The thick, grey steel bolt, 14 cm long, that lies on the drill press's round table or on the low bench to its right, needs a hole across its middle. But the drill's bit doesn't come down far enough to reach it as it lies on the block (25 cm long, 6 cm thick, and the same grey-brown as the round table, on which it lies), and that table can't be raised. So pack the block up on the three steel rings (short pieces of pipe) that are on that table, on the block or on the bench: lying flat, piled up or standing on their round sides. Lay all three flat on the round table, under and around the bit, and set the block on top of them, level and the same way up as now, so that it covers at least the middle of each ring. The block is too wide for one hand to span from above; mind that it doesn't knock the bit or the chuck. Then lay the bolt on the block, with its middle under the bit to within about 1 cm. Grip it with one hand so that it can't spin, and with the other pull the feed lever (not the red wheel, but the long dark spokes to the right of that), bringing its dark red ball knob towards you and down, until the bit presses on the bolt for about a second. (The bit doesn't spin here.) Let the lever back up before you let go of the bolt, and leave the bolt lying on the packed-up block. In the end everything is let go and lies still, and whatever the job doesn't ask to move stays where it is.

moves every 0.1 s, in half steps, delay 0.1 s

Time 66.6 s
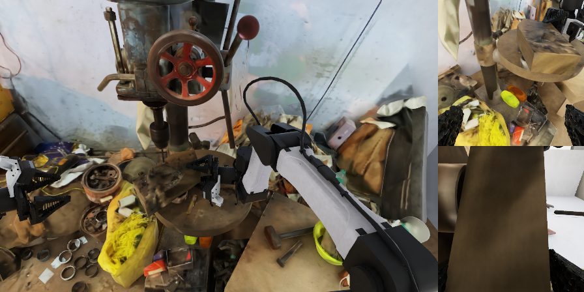C540 R483640382400505506495400500071 L408624350572531562565499424094

R501506498
R501504498
hold
hold
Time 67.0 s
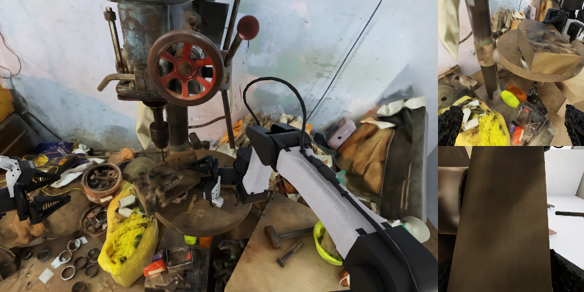C540 R484641381400505506495400501071 L408624350572531562565499424094

hold
hold
hold
hold
hold
